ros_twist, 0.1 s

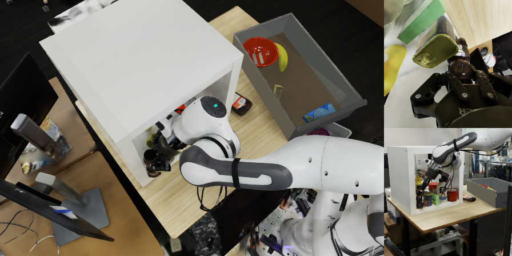R 504 287 142, 27 47 -84, -84 54 2, 44. Camera 172 392 1031, 34 -28 -90, -64 -76 -1

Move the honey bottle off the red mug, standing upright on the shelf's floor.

twist: {linear: {x: 0.000, y: 0.000, z: 0.000}, angular: {x: 0.00, y: 0.00, z: 0.00}}
gripper: {position: 0.004}
